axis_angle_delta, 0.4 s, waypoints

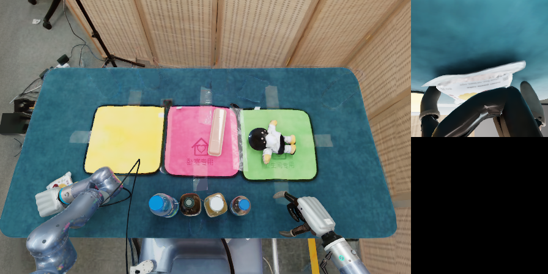R 247 -248 127, -9 90 -42, 99 10 0, 92, tips -36 80 127, -42 157 133, -48 85 91, -60 85 75, -70 83 58. L 322 504 12, 65 26 -71, -34 94 4, 94, tips 37 69 133, 50 156 134, 49 82 87, 57 80 67, 73 82 57. Camera 234 -23 856, 34 1 -94, 1 -100 0

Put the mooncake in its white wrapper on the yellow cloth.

right position: 0.0 0.0 0.0; rotation: 0.16 -0.35 0.92 0.2; gripper: 9.8; thumb: 0.0 0.1 0.0; index: 0.0 -0.1 0.0
left position: 0.0 -0.1 0.3; rotation: -0.96 -0.27 0.05 2.9; gripper: 9.8; thumb: 0.0 0.0 0.0; index: 0.0 0.0 0.0
